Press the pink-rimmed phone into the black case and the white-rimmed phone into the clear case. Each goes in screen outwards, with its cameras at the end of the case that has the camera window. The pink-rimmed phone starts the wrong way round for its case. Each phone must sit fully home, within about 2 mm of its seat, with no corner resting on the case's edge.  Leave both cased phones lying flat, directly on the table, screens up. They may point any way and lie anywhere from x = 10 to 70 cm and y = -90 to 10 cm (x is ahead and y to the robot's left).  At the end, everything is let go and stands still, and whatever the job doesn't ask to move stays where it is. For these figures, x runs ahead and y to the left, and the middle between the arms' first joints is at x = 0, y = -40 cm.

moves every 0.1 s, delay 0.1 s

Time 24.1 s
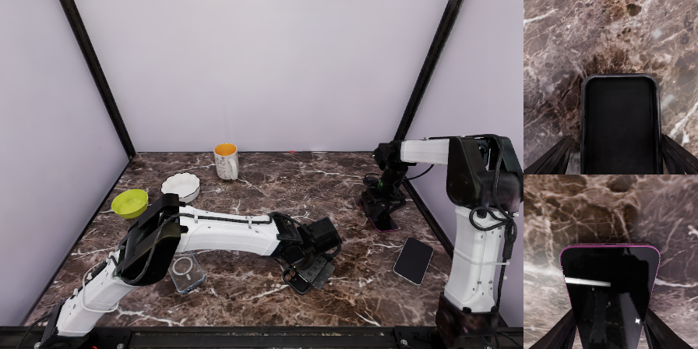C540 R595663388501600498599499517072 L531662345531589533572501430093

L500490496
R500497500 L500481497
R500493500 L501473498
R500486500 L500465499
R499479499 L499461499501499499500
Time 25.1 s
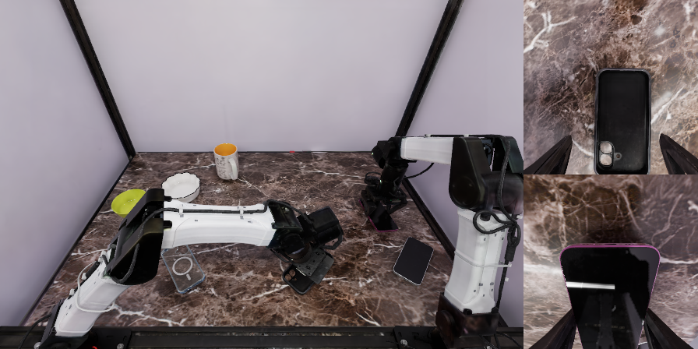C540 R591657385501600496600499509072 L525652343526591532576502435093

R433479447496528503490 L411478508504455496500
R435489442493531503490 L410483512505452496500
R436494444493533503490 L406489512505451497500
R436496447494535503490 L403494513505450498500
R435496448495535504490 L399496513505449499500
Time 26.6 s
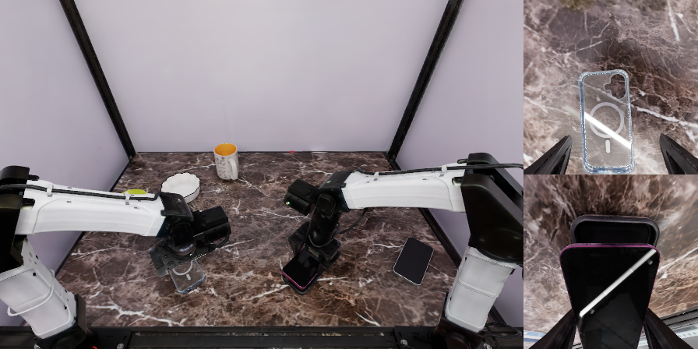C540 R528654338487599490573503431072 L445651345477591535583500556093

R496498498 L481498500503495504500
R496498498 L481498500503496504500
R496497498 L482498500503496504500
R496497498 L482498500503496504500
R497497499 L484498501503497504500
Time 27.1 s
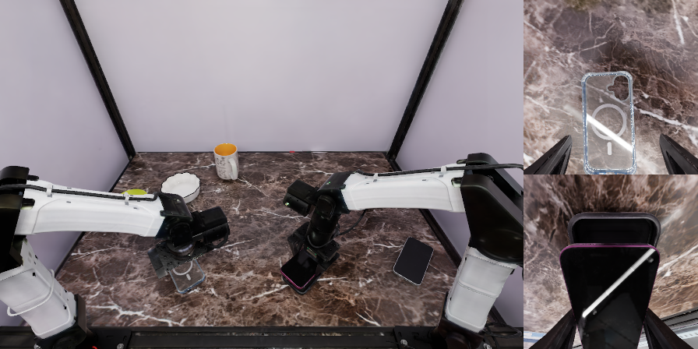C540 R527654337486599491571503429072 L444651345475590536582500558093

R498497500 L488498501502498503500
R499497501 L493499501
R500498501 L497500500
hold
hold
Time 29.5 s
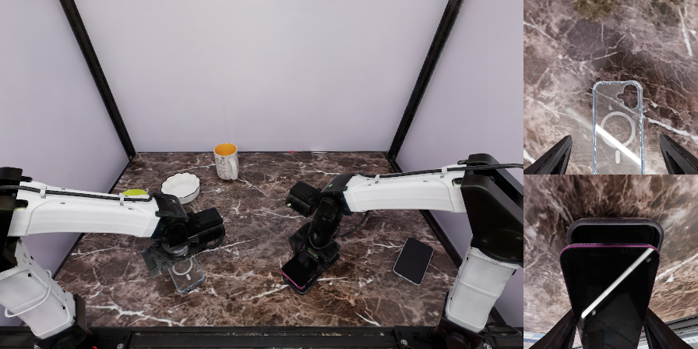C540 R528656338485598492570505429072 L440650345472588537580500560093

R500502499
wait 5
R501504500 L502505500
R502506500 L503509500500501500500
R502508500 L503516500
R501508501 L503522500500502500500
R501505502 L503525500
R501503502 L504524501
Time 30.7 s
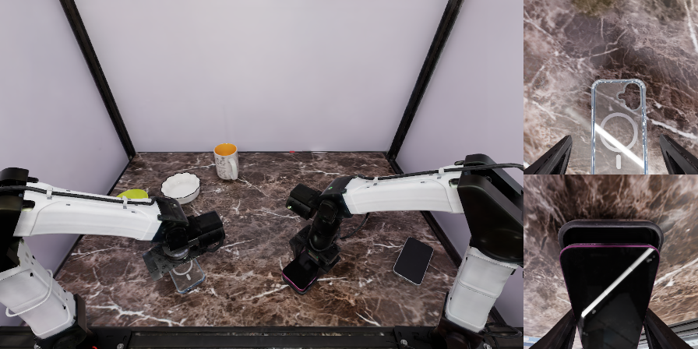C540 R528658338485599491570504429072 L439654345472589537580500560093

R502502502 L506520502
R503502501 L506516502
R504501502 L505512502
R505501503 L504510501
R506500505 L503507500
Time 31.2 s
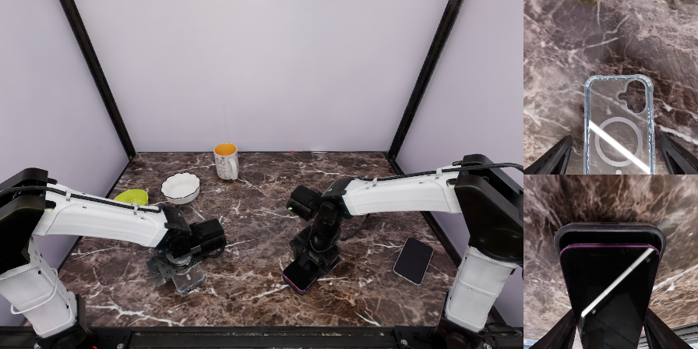C540 R529659338485599491571504429072 L440659345473589537580500560093

R507499506 L502506500
R506498506 L501505500
R507498507 L501504499
R506498506 L500504499
R505498504 L500504499
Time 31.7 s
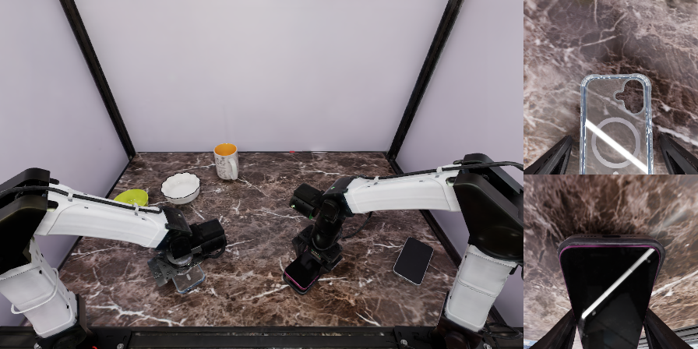C540 R530659340484598491570504429072 L441660345473589538580498560093

R503498502 L500504499
R503498502 L500502499
R503498502 L501501500
R503498502
R503498501
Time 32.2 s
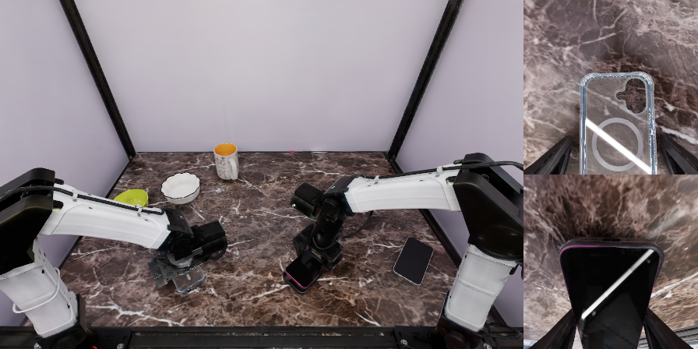C540 R531659340484598491570505429072 L441661345473589537581500559093

R503498501
R502498501
R502498500
R502498500
R502498500
R502498500
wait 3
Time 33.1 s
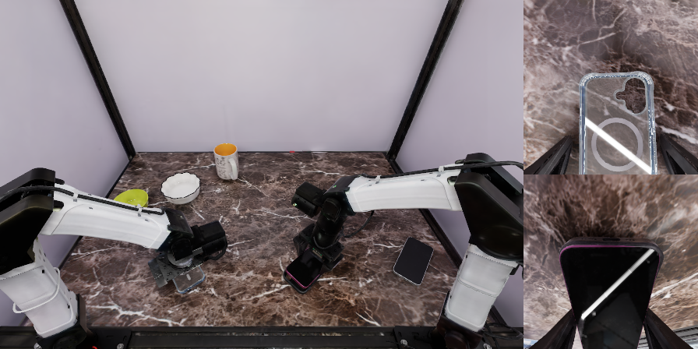C540 R531659340484598491570505429072 L441661345473589537581500559093

hold
R500501501500501500490 L500499500500500500470
R501502502 L500499500500500500470
R501503502 L500499500500500500480
R501503501 L500499500500500500490
R500503501500501500514 L500499500500500500490
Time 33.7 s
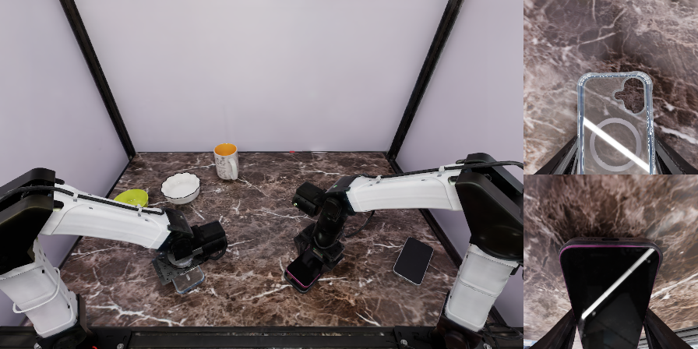C540 R532659340484598491570505429072 L441661345473589537581500559075

R500503500500501500514 L500499500500500500490
R500502500500501500513
R500503500
R499503501
R499503501
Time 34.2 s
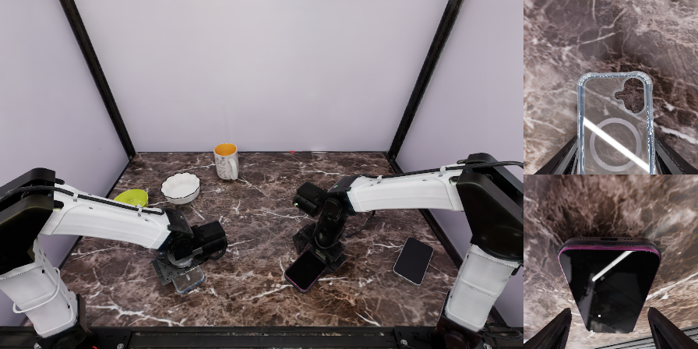C540 R532659340484598491570505429085 L441661345473589537581500559075

R499501501
R499499501
R499493501
R499487501
R498484499498501496500
R495482499496500492500
R494484500497500493500
R497493498497501494500
R503503493496500494500
R504505492496500495500
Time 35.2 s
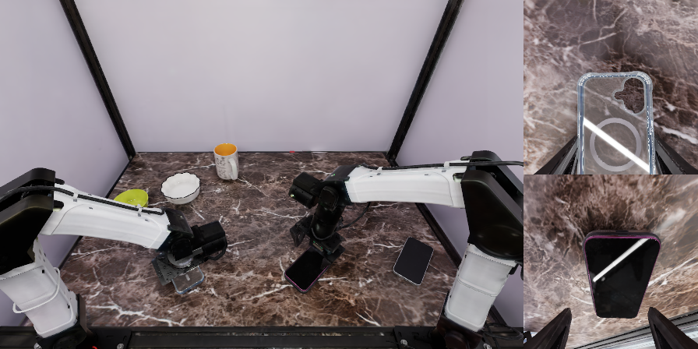C540 R530653342487599491570503428085 L440661345472589537581501559075

R501504495497500496500
R500506496497500496461
R499507497498500497461
R498507498499500499466
R498507500500501500491
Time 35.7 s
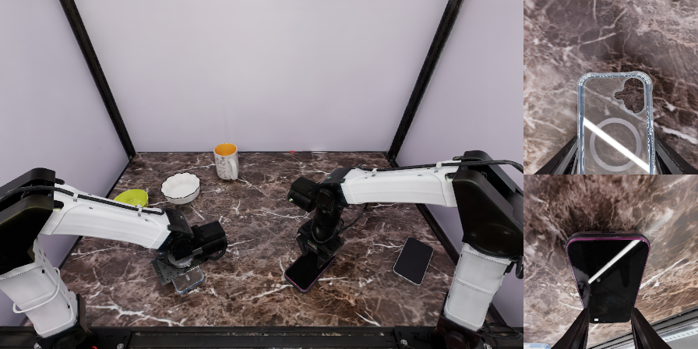C540 R532655340491599488570498428045 L440661345472589537581501559075

R499511500501501500495
R500516499
R500520498
R499521499
R498519500
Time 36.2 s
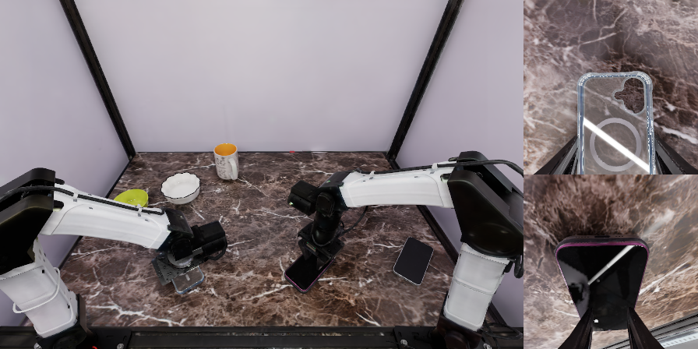C540 R532658340492599488569496428038 L440661345472589537581501559075

R497516501
R498513500
R498512500
R498511500
R498510500
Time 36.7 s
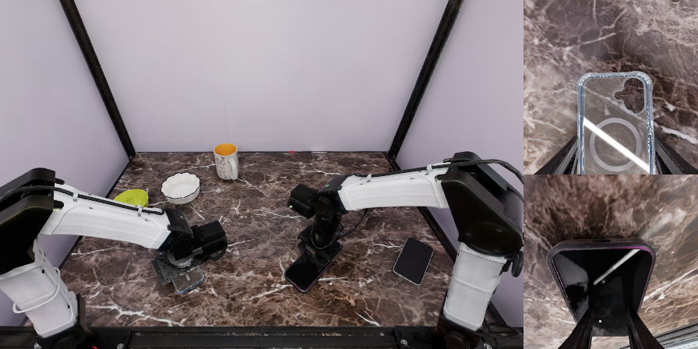C540 R532660340492599488569497428038 L440661345472589537581501559075

R499508500
R499508499
R500508499
R500508499
R500507499
R500507499
R500508499
R501508499
R500507499
R501507499
R501503499 L500498500
R501499499 L500495500
R500489499 L503489501500502500490
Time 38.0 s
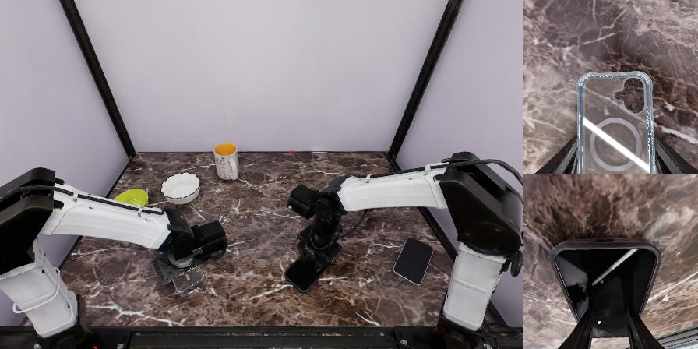C540 R532661340491599489569498428038 L441661345473589537581500559075

R500479499 L506484502500503500490
R501469499 L525479507500514500490
R501459500 L541477513500524500490
R512454502501499501500 L561480519500537501490
R525453502502498501500 L572485523500545502490
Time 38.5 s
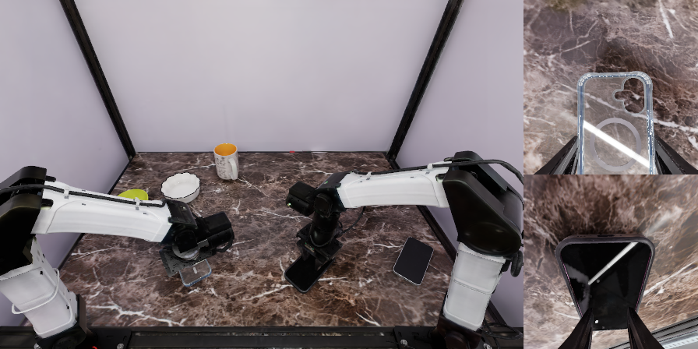C540 R532657340492599488569496428038 L449653348480589541588497548075

R548459503502497500528 L580496525499550504490
R566468506503496499528 L585504526499553504490
R581481505503494496540 L589507527499554503490
R587489502502492495525 L592508527500555502490
R585492501503490496521 L593510527500555500490
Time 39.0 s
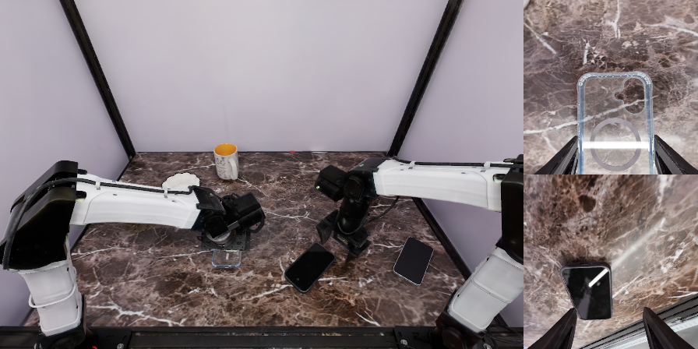C540 R550648343492599491568499426081 L478650357502589545600501493075

R583494502503488496506 L592512527501555499490
R582497502504487496500 L580516523501549499490
R581499503504486496500 L568518520501543498490
R578501502504486497500 L546519515500531498490
R575502504504485497500 L530519512500521498490
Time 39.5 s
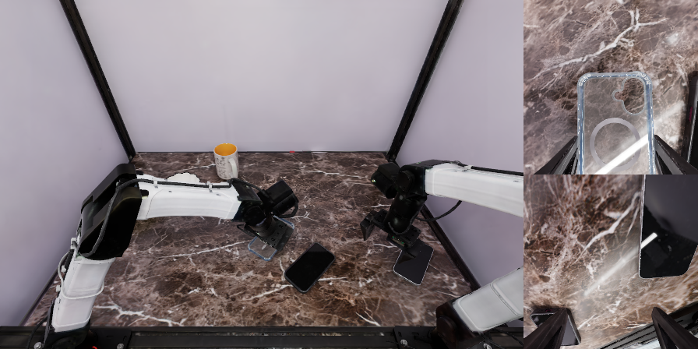C540 R582650345497600493569497427093 L508654364525590535580502440075

R561501504505485497500 L517518508500512497490
R550501505505485498500 L512516507501507496490
R531499505505486498500 L510514508501503496490
R519498505504489499500 L508514508501501496490
R510497504503491499500 L505515507500500497490
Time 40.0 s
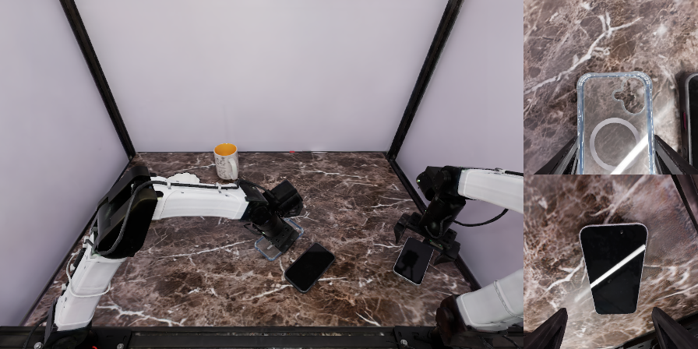C540 R603652345499600495574497433093 L513657365529590531571502429075

R505496502503494500500 L504515506
R504496501502496500500 L504514506
R503496500502497500500 L503514506
R503495501 L503514506
R503495501 L502513505
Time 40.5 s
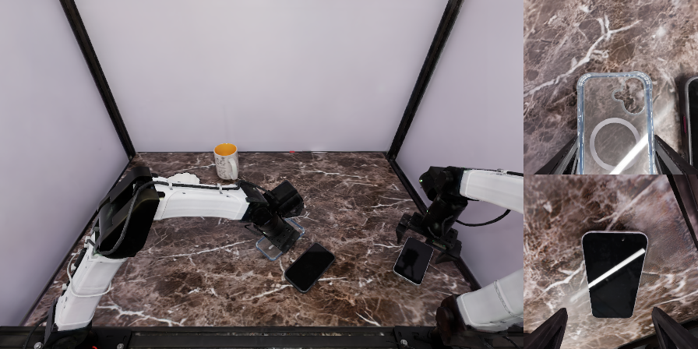C540 R604653346500600496577498436093 L514658365530590532571501429075

R503495501 L501510503
R502496501 L500505501
R501496501
R500497501
hold
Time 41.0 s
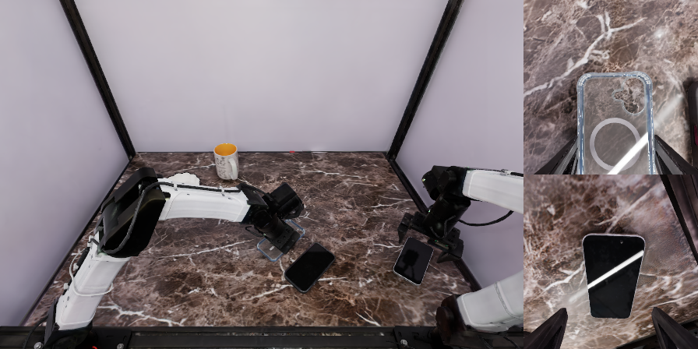C540 R605652346500600498578499438093 L515661367532589531571500429075

hold
hold
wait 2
R500504500499502500500 L499500500500500501520
R501508499 L499500500500500501520
R502515499500504500500 L499500500500500501517
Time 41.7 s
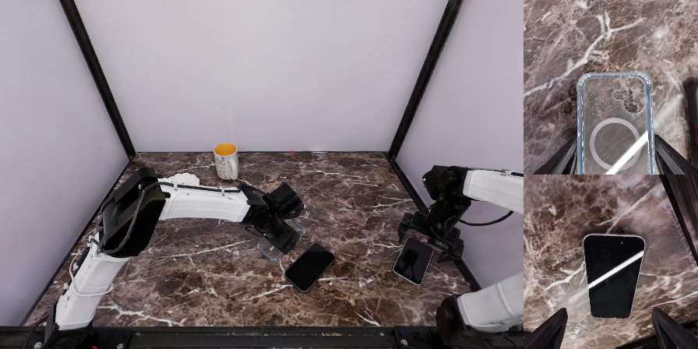C540 R605652346500600498578499438093 L515661367532589531571500429085

R502522499499504500500
R502527499499504500500 L499496500
R501527501499504500500 L499491500
R501524502500503500500 L499482500
R501520503501503500500 L501472501
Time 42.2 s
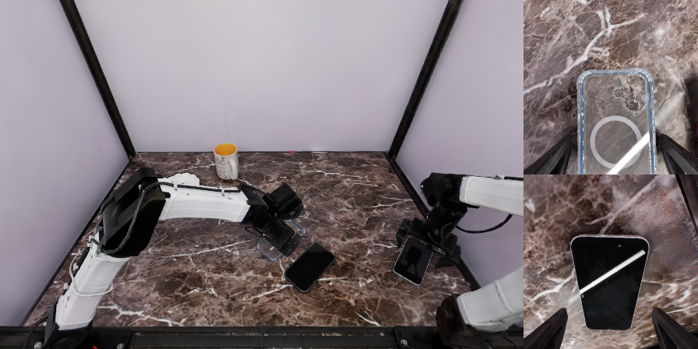C540 R605658345500600497578498437093 L514662366531590531571500429093

R501515503501503500500 L503464502
R501512502 L505457503502500497500
R500510501 L505461503502500496500
R500509499 L505466503502500496500
R500508498 L505469503502500496500
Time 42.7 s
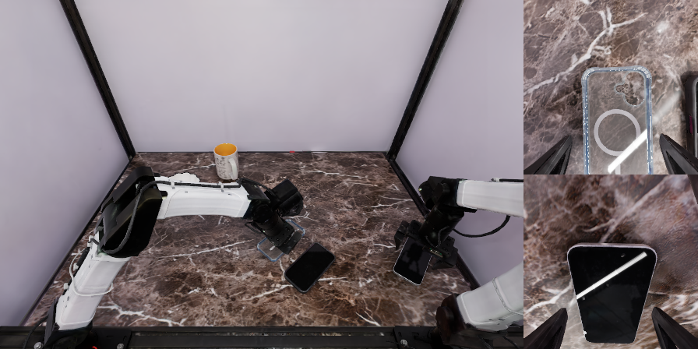C540 R606661346500600499577499436093 L513659366528592529570501429093

R500508498 L507469504503500495500
R499508497 L508469505503500494500
R499507497 L507470504503500494500
R499506497 L507472504503500494500
R500503499 L506475503503500495500
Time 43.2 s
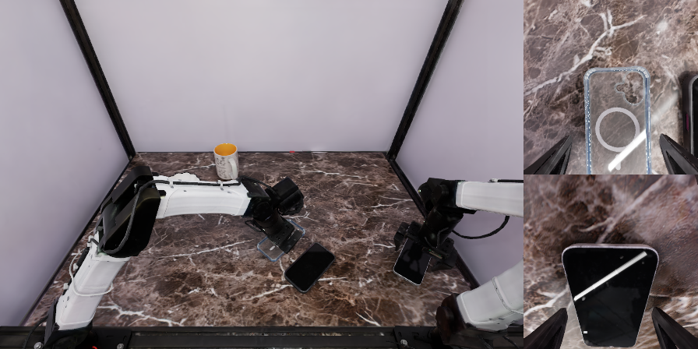C540 R606662345500600498576499436093 L513656366528592529571501429093

L504483502502500496500
L502494501
L500504499
L499508499
L499508499
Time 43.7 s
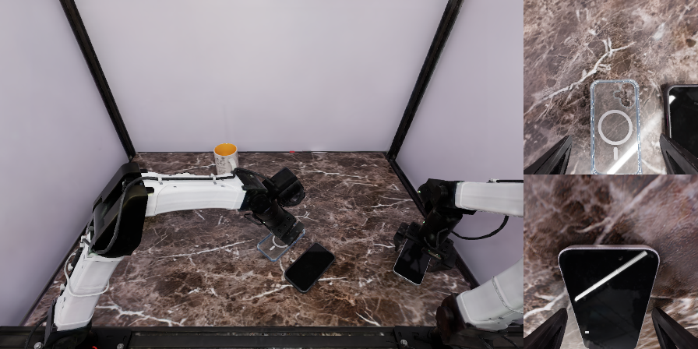C540 R606663346500600498576499435093 L515649367533589532571499429093

L499508499
L499507499
L499507499
L499507499
L499507499
L499507499
R499500500500500500463 L495504498499500502500
R499500500500500500463 L491501498498499502500
R499500500500500500476 L472496494496497505500
R500500500500500500486 L454489490494495507500
R499500499500500500486 L431480485491492509500
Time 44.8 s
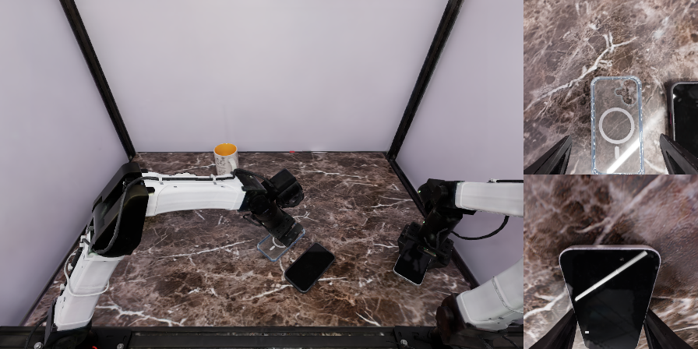C540 R606663346500600498576499435072 L512651366530591530571500430093

R500500499500500500486 L420467483491490508500
R499497499 L416465482490488507500
R499493499 L413472479489488507500
R499485500 L412486477487488509500
R499477500 L411495474485488511500
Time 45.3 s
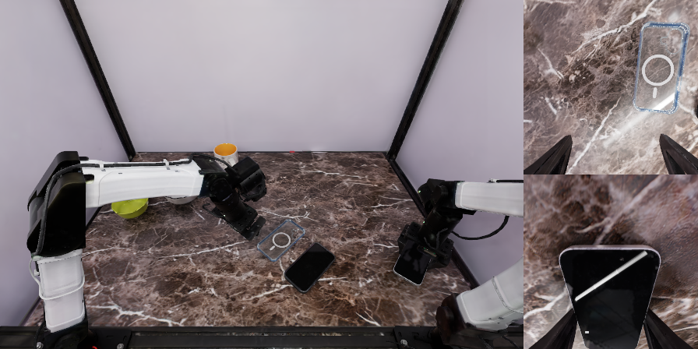C540 R606663346500600498576499434072 L483643363518595524579501438093

R490468503 L412496473484488511500
R481460508502500501490 L412494472484489510500
R461460514502501502490 L415492472484490509500
R444463513501501503490 L418491472485492508500
R428473512499503504490 L433491474486494507500
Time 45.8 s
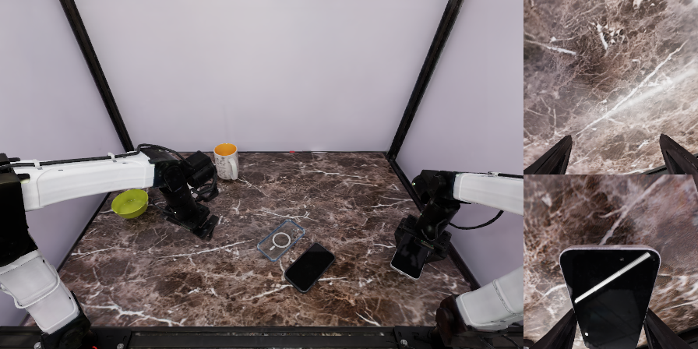C540 R599655347500600497577498436072 L450641358506599511588500453093

R420481511498506505490 L445493474487497507500
R417488511496508506490 L465495477489500505500
R416491512497510506490 L477497480491501504500
R415490515498510507490 L487498483493502503500
R414490516499510507490 L492499485495502502500
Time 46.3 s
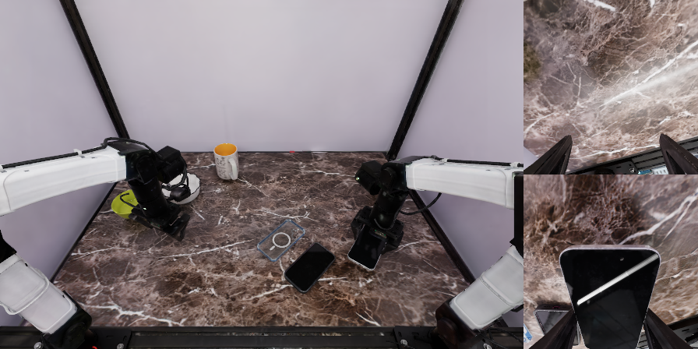C540 R569651350497600493578498438072 L435638354501600502591500459093

R412491517499510508490 L493499487496501502500
R411492517499509508490 L494498488496501502500
R411494516499508508490 L494498489496501502500
R411494515498507508490 L495498489497501502500
R418495513498507508490 L495498491497501501500
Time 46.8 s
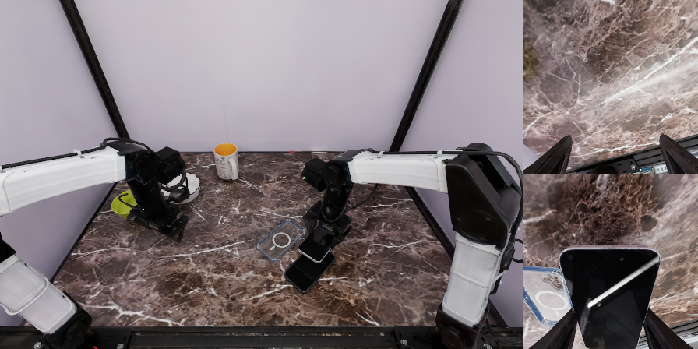C540 R537653356491599490575500434072 L434638353500600501591500458093

R425494511498506508490 L497498493
R442494506498505506490 L498499496
R455492503498504505490 L499501498
R471491501498503504490
R481490499498502503490
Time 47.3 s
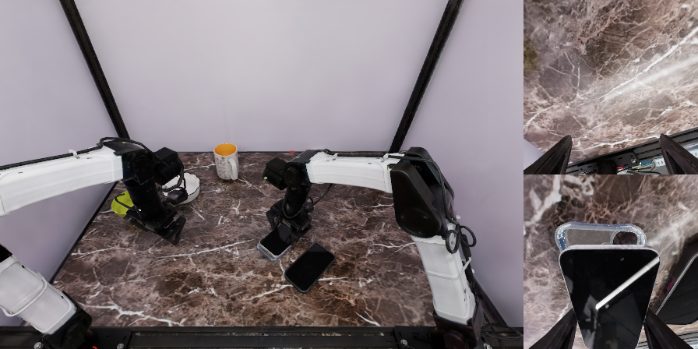C540 R513655360485598490572504430072 L433638351499600499590500457093

R488489499499501503490
R491489498499500503490
R491488498500500503490
R491489499500499504490
R491488499500499504490
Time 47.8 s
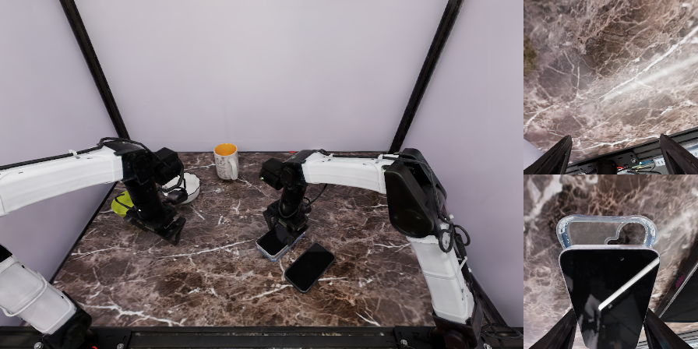C540 R511656360485598489570503429072 L433638351499600498590500457093

R491488499500499504490
R491489499500499503490
R493491499
R496495499
hold
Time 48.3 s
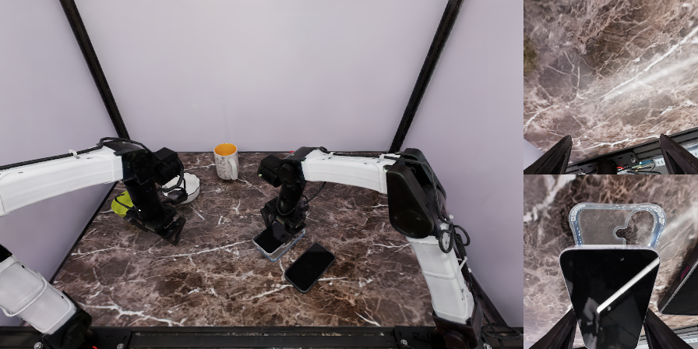C540 R509653360482598489571505429072 L433638351499600498590500457093

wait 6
R502501503501501500490
R504503505501502500490
R506505507
R507508507500503500490
R507509507
R507511507
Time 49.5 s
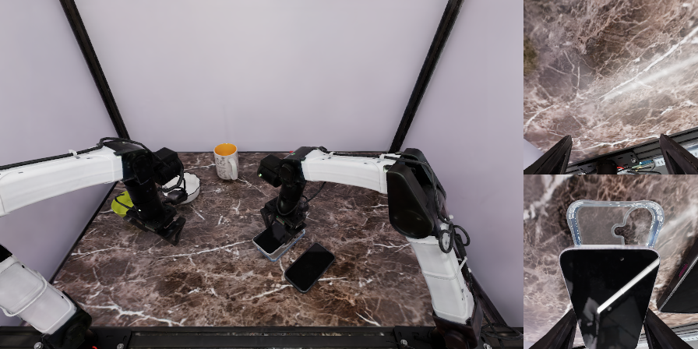C540 R509653360482598488570504429072 L433638351499600498590500457093

R506511505
R505510503
R504509501
R504509501
R504507501
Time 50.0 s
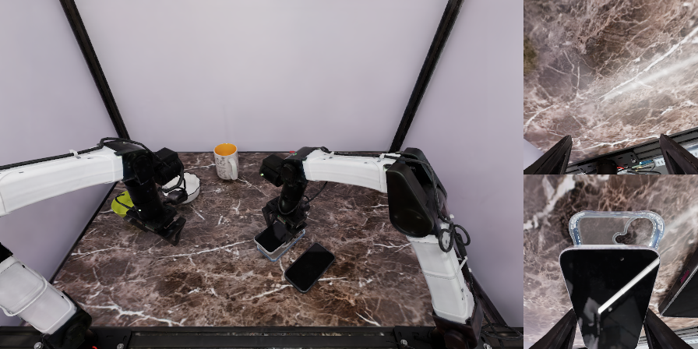C540 R510654361482598489569504428072 L433638351499600498590500457093

R502504502
R500501502
hold
hold
hold
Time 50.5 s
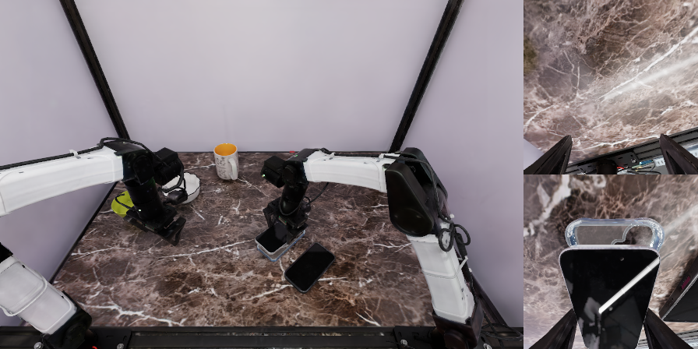C540 R511655362482598489569505428072 L433638351499600498590500457093

R501501498
R501501498
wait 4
R499501502
R500503503
R500504503
R500505503
R500505503
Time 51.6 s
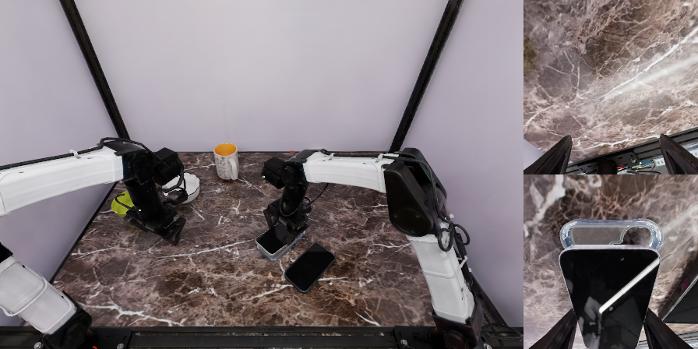C540 R511656361482598488569504428072 L433638351499600498590500457093

R501504502
R503504502
R504504502
R505503503
R505501504
